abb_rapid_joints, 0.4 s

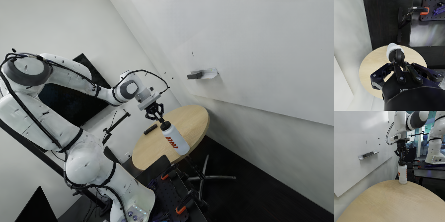R joints 3 -7 41 -148 8 141 -49, 318 299 275, 0 -1 -100, -100 6 0, 17. Camera 251 -608 654, 13 92 -36, 78 -32 -54
MoveAbsJ [2.9,-7.2,41.2,-147.5,7.8,141.3,-49.4], vmax, fine, tool0;
g_MoveTo 16.9;

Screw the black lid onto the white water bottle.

MoveAbsJ [-0.5,-6.5,44.5,-147.7,8.3,142.7,-13.0], vmax, fine, tool0;
g_MoveTo 0.0;
